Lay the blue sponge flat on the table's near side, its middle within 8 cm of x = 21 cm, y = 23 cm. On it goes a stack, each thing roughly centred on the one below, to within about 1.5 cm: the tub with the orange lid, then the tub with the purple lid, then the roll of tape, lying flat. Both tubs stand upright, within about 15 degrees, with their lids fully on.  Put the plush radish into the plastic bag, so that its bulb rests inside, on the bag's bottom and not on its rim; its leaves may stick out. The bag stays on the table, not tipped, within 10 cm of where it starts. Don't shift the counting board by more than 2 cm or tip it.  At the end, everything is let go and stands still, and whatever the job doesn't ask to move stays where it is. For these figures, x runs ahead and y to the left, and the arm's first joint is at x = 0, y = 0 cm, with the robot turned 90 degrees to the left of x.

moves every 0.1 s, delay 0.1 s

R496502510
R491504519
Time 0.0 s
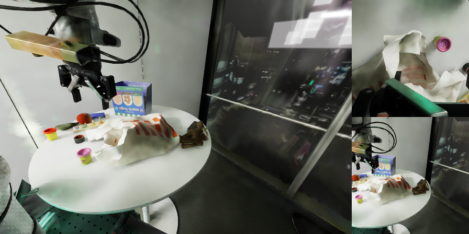C526 R436544344484598510403482514088e409472223

R481509540502503499500
R471513557503506498500
R462517569503509497493
R456519574503511497493
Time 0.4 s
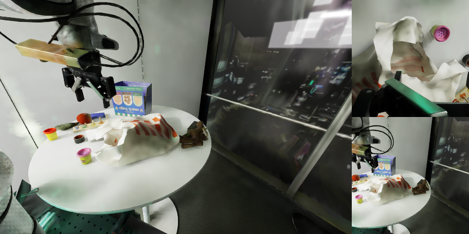C526 R431546354486598514403484516087e411467228

R451520575503512497491
R448520575503512497500
R443521572503512498494
R439522569503512498500
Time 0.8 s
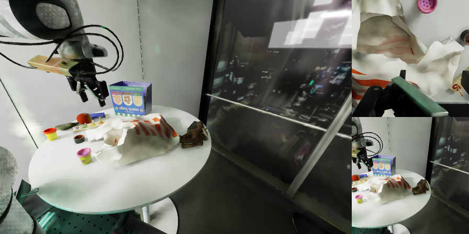C526 R418553374494598521404489526077e412458245

R435523565504512498494
R435524563504512497500
R435525558504513496493
R433526555503513496500
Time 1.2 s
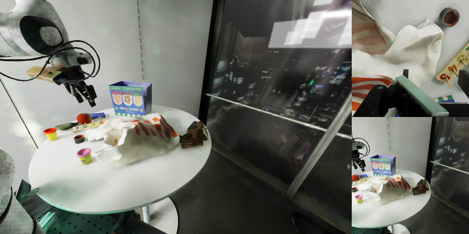C526 R398560390501597526407491536070e410453264

R430527551503513496494
R426527548504513497500
R423528545504513498500
R421529541503513499500
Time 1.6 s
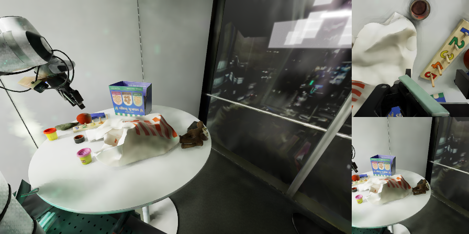C526 R377568402512595530411496546064e411454286

R421531536502514499500
R420533533502514498500
R422538528501514496500
R426541525501514495500
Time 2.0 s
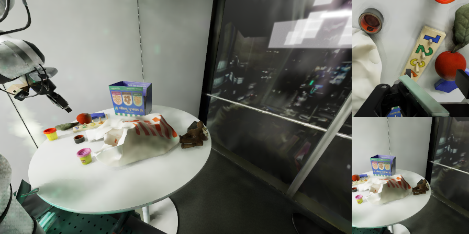C526 R357575408517593533416496554064e416459309

R439542524501513495500
R451542523501511495500
R471535523501508496500
R485528521501505497500
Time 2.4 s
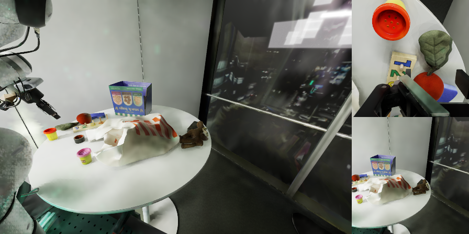C526 R335589412524592532422499563064e406474329

R496515518501504497500
R501505514501503497500
R501498510502502497500
R501495507502501498500
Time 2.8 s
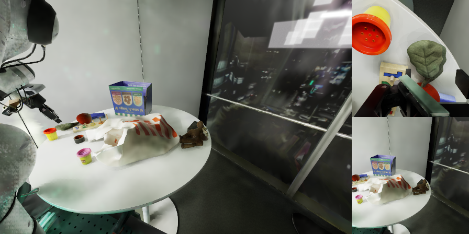C526 R333595416526592530424500565064e403481334

R501495505502501497500
R501496505502501497500
R501497504
R500498503
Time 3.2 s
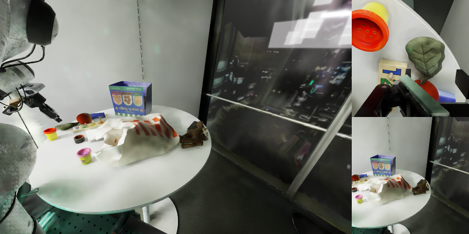C526 R333594417527591531425500566064e402481335

hold
hold
hold
hold
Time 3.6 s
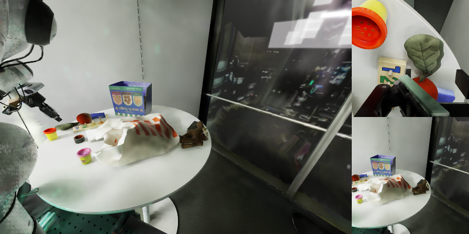C526 R333594417528590532425500566064e401481334

hold
hold
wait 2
R500506502500496501500
R501512504500493501500
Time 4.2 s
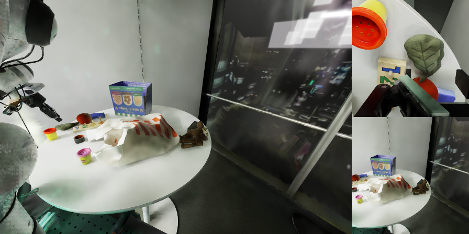C526 R333594417529590532425500566064e401482335

R503520506499493501500
R505526507499494501500
R506529508499495502500
R506530508499496502500
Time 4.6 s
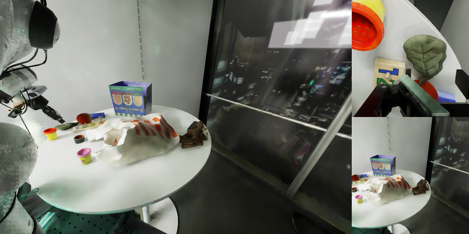C526 R335599419529590533423501564064e401484336

R504527507499496502500
R503523507499497502500
R499515505499497502500
R496508504500497502500
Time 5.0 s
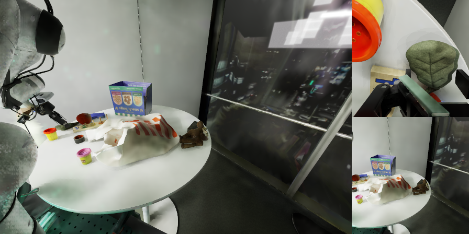C526 R338606421529590533422502563064e402487339

R494503503500497503500
R494500503500497503500
R495500502500498502500
R496500502
